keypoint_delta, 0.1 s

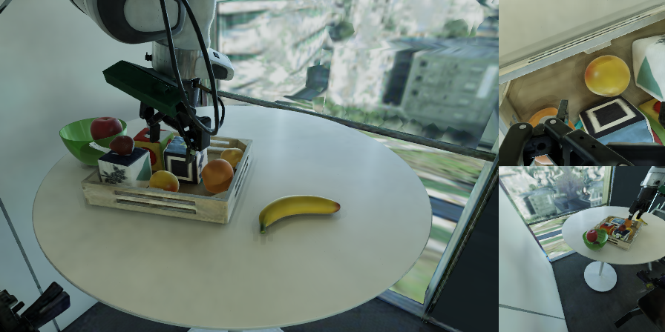R -144 284 547, -19 98 12, -84 -22 50, 88. Camera 398, 2 50 87, 100 -3 0

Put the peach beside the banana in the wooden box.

R483418518532488476530521482
